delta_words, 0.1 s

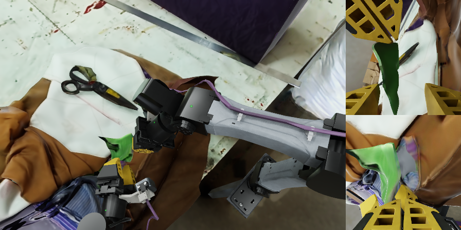R -91 579 136, -60 76 -27, 79 60 -7, 0. L -138 601 92, 4 23 97, 35 91 -23, 45. Camera 759, 0 93 37, 100 0 0

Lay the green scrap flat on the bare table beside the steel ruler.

R right 0 close 1 L left 3 up 3 away 15 tipright 1
